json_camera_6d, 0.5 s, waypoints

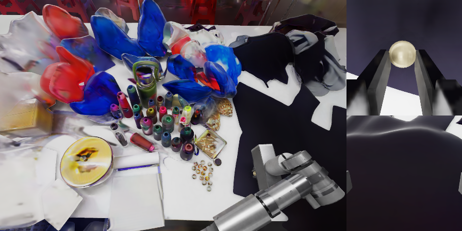R 763 345 564, -3 -62 79, 100 1 4, 80. L 321 227 655, 12 42 90, 1 91 -42, 18. Camera 744, 2 -48 -88
{"right": {"position": [0.763, 0.345, 0.564], "rotation": [0.031, -0.787, -0.616, 0.999, 0.009, 0.039], "gripper": 0.080}, "left": {"position": [0.321, 0.227, 0.655], "rotation": [0.993, -0.057, -0.108, 0.007, 0.907, -0.421], "gripper": 0.018}}

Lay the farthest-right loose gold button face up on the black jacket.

{"right": {"position": [0.762, 0.344, 0.561], "rotation": [0.032, -0.787, -0.616, 0.999, 0.009, 0.041], "gripper": 0.080}, "left": {"position": [0.428, 0.234, 0.667], "rotation": [0.882, -0.459, -0.111, 0.389, 0.840, -0.379], "gripper": 0.013}}
